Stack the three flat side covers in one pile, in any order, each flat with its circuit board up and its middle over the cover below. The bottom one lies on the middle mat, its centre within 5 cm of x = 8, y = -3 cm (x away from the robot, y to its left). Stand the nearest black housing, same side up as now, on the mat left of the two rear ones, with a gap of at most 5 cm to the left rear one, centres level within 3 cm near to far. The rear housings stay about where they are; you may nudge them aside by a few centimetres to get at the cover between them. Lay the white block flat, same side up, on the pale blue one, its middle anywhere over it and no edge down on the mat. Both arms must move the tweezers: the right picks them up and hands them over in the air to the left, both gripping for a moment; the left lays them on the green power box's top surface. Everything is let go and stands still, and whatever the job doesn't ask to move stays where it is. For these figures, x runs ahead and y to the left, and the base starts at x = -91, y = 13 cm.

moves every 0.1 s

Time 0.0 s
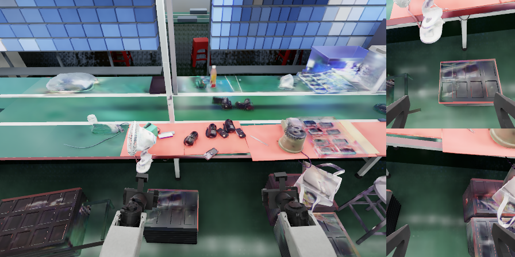C542 R585687360510560579599485499089e576657208 L445689359495562579599512497089e449657208 E500542

R501498498496497500500 L507497499497503500500 E501501
R501493496493493500500 L517498496493507500500
R504488494490489500500 L525492496490511501500
R506484494488487500500 L529489495489513501500
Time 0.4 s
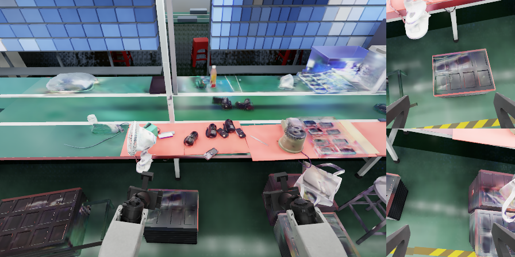C542 R585687356500570571598487512089e584656209 L452687358503570571598511485089e444656211 E500542

R507482495486487499500 L529487495488514501500
R504482502494490499500 L524492492490514502500
R505483499492491499500e621448528 L516490497493508502500e384460540
R503486492487490500500e646429541 L516488497491508502500e363447560
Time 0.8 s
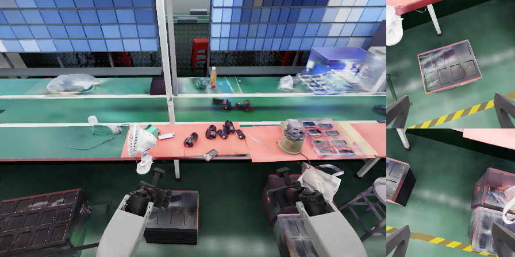C542 R587687355492576565597490524089e601654212 L464688357514576564594509468089e432656218 E500542

R505488483480485500500e663407555 L522488493485512502500e354430581
R519484480477484497500e665388563 L526485490481516504500e357411599
R525479478475482497500e659372569 L528482485476519505500e365391612
R528481475474483496500e645371566 L522484480474520507500e378383614
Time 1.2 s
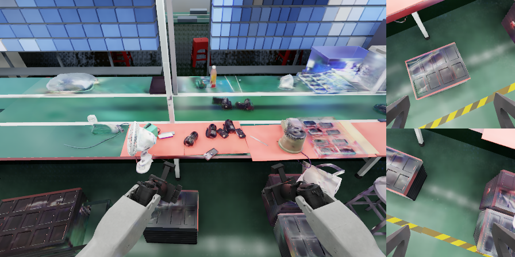C542 R579681357483578560593494535089e619643221 L474679360523577560591506459089e414646230 E500542

R533486471474485496500e630374560 L515490476472519509500e391378613
R540492470476489495500e615382551 L506497473472517510500e402377606
R546495472478493494500e600390543 L497501471472515510500e414381597
R548496474481496494500e584404534 L486505472474512511500e424392583
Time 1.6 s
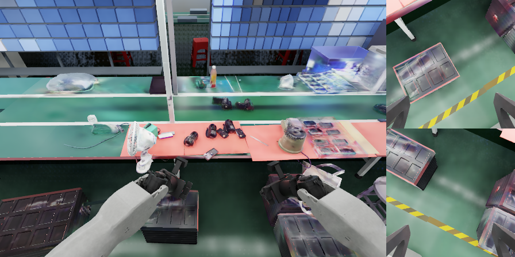C542 R577679355477584549589498545089e636629230 L485675359530581551585502447089e403635245 E500542

R548497478484498495500e568419525 L477507474477508511500e433403570
R545497483488500495500e552436517 L470509477480505510500e442414557
R539496489492502496500e537453510 L467509480482503510500e451426545
R528495496496502497500e522471505 L466509484486501509500e460439534
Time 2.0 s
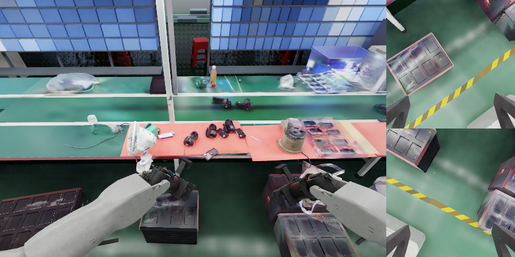C542 R587679349480590538589501546089e649613235 L486675355530587540581500441089e394622255 E500542

R514494504 L468507489489500507500e469452525
R499497505 L473505493492499505500e478466516
R493503499 L481502499496499504500e487480509
R495503499 L491500503
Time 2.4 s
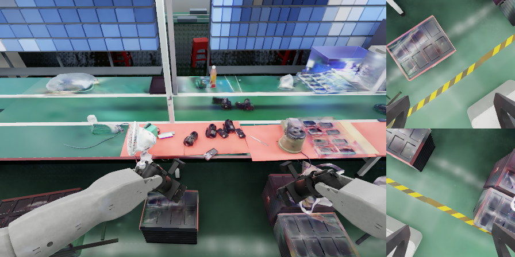C542 R589677350481590538589499546089e651610235 L477675354524591534582500442089e387611261 E500542

R497502500 L499503501
L505507494
L505508494
L505507495
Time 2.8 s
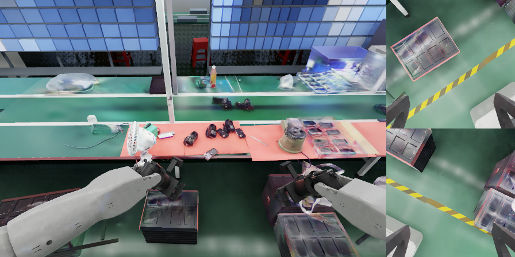C542 R589677350481590539589500546089e651610235 L476675355523591535582501443089e387610261 E500542

L504506496
L502505497
L500503499
L500502500
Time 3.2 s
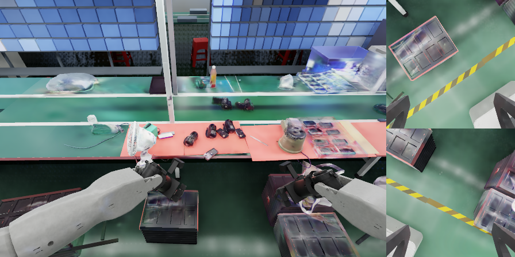C542 R589677350481590539589500546089e651610236 L477676354523591534582501442089e387611261 E500542

L500502500
L500502500
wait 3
L500502500
hold
hold
B505500501
B510500501
B515500501
B518500501
B519500500
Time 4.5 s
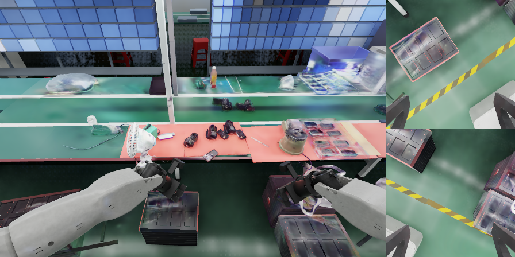C541 R592674352481590539589500546089e654606237 L481673355523591534582501442089e391607263 E500542

B520500500
B520500500
B520500500
B520500500
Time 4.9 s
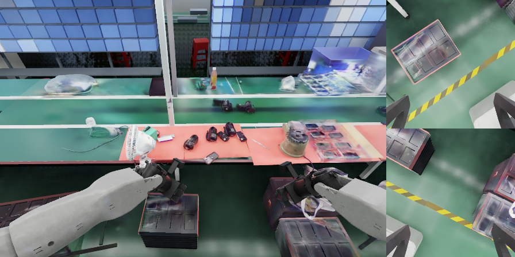C541 R586678350481590539589500546089e648611235 L475677354523591534582500442089e385612261 E500542

B519500500
B519499500
B519499500
B519499500
